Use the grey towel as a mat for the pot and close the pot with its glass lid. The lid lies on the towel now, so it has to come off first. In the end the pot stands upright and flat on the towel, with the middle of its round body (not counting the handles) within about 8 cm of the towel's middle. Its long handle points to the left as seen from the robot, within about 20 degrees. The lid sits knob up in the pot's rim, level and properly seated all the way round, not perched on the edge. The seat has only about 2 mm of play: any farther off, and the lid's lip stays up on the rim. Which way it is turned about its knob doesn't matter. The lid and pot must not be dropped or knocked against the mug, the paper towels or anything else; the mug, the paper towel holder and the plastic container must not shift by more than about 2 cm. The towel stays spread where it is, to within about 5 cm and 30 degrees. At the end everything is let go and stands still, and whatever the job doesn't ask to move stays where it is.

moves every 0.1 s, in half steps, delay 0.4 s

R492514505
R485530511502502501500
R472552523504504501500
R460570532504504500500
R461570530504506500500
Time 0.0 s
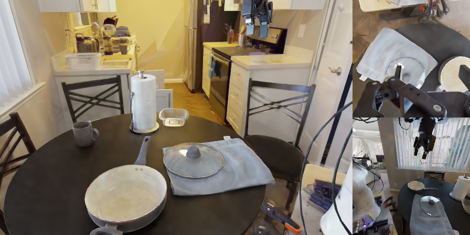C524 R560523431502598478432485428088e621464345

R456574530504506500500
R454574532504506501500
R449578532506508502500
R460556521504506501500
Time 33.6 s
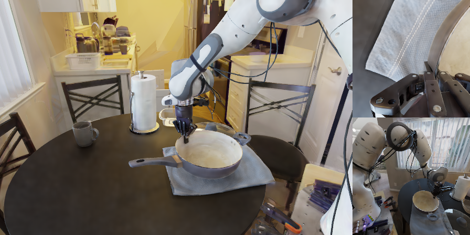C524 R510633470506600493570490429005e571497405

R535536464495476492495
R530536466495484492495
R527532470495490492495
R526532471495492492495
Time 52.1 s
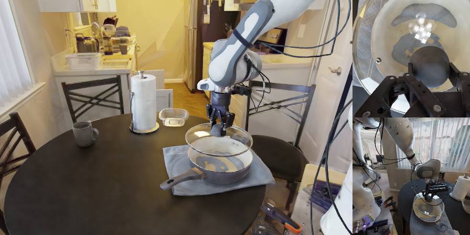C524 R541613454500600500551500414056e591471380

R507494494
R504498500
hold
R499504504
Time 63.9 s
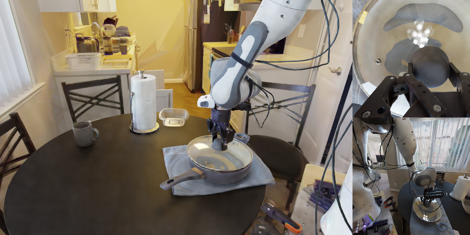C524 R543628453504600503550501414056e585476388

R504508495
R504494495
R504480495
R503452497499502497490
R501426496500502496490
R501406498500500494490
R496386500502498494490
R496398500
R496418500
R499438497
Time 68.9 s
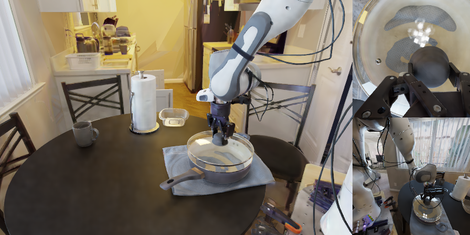C524 R543622452506600502550499413055e587473384

R509516505
R507514505
R507512505
R507510505
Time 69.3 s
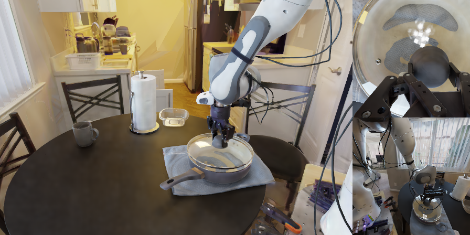C524 R543624452505600502550499413055e586475386

R507510505
R507510505
R507510505
R507508503
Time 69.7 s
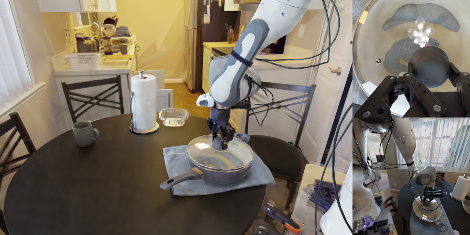C524 R543626452505600502550499413055e586475387

R507508503
R507510503
R507510503
R507510503
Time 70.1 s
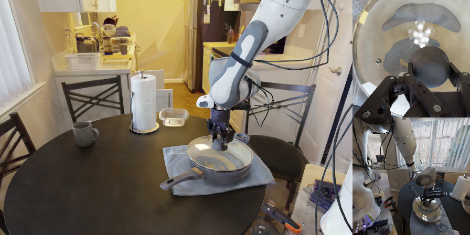C524 R543627452505600502550499414056e585476388

R506510500
R506508500
R506506500
R505504498
R505504498
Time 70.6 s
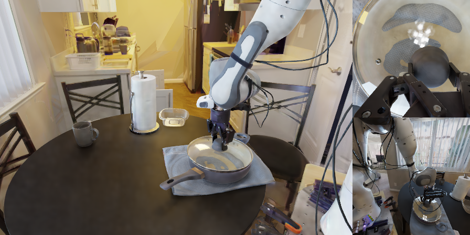C524 R543628452505600502550499414056e585476388

R505504498
R505504498
R505504498
R505504498
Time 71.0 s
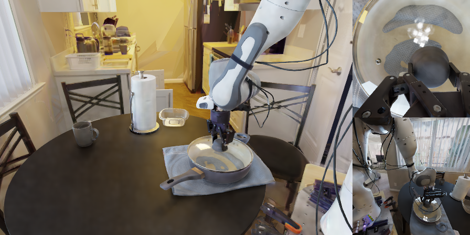C524 R543628453506600503550500413056e585477389

R505504498
R505504498
R505504498
R503504497
R503504497500502500520
R503504497500502500520
R503504497500500500520
R500502496500498500514
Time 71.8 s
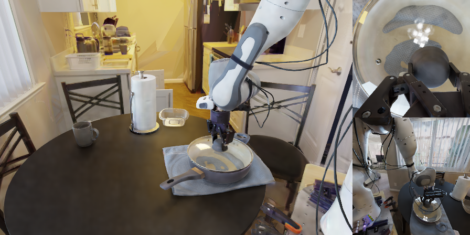C524 R544628453506600503550500413056e584477388

R491500495500498500505
R490498494
R491498496
R494498498
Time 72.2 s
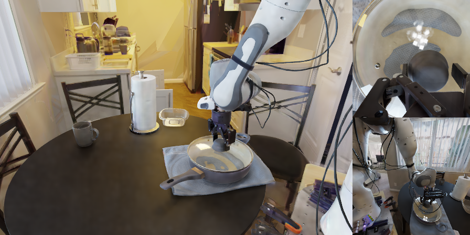C524 R545629453507600503549499413073e584477389

R496498499
hold
hold
hold
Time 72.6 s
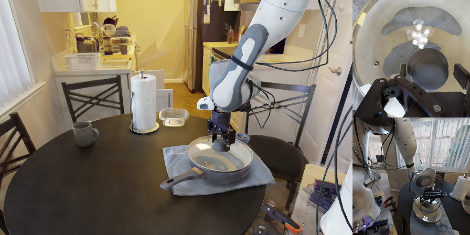C524 R544629452507600503549500413075e584477389

R500482500
R500468500
R502440501
R505414498
R512390485498500499512
R518374475497500501512
R525378462497500501510
R530390456
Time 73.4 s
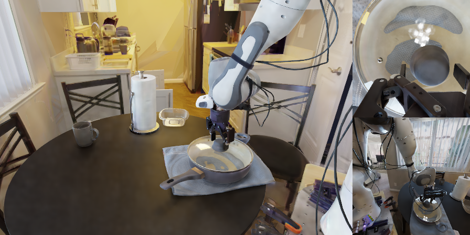C524 R543626453507600505550501413075e585475386

R530414456
R526434459493498502500
R521460467493498502500
R514478475493498502500
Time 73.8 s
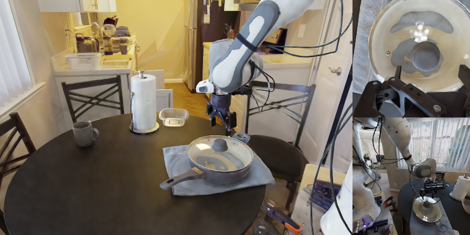C524 R544610453507600506549502413087e591469377

R510490480493498502500
R506496483493498502500
R506496485493498502500
R506494485493498502500
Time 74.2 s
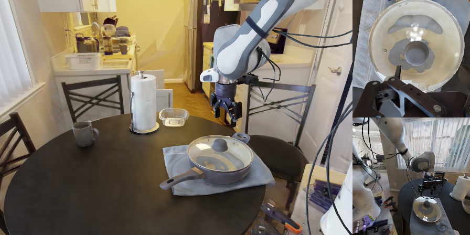C524 R546601449508599507549502413088e596466368

R506494490
R505494493
R503496497
hold
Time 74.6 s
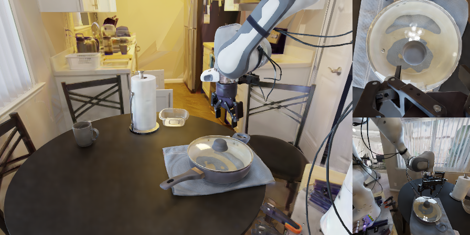C524 R547601448508600506549501413088e597465367

hold
hold
hold
hold
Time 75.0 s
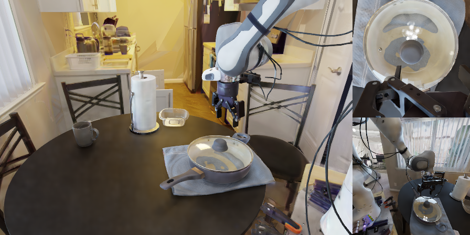C524 R547600447507600504550500413088e597465366

hold
hold
hold
hold
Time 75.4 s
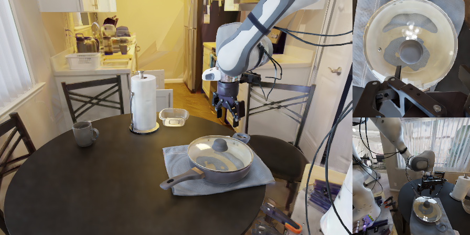C524 R547600447507600504550500413088e597465366

hold
hold
hold
hold
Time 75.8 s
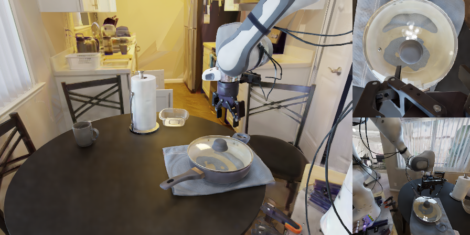C524 R547600447507600504550500413088e597465366

hold
hold
hold
hold
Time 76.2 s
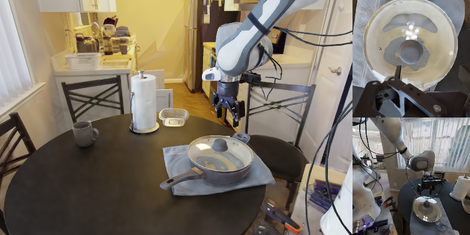C524 R547600447507600504550500413088e597465366

done
